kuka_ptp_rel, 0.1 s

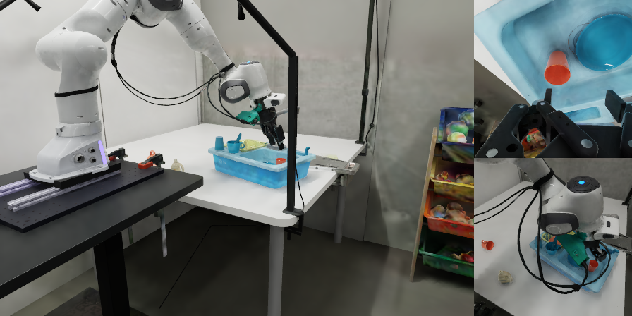R joints -7 48 -25 -106 51 166 -30, 577 -398 141, 27 -23 -94, 62 78 -1, 71. Camera -643 -901 468, 84 47 -28, 49 -87 0

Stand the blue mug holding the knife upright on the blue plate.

PTP_REL {A1 3.10, A2 -2.14, A3 -1.88, A4 -2.08, A5 -2.20, A6 -1.82, A7 1.88}
GRIP(72.3)
